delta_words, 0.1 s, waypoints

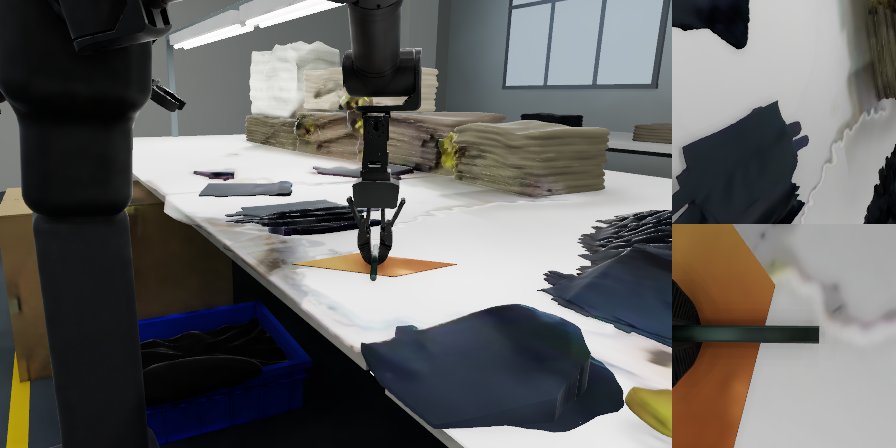R 73 285 910, 0 100 0, 100 0 -10, 11. L -393 44 1392, 81 58 10, 11 2 -99, 94. Camera 300, 0 24 97, 100 -1 0

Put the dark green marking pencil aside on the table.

R right 0 tipaway 0 close 11
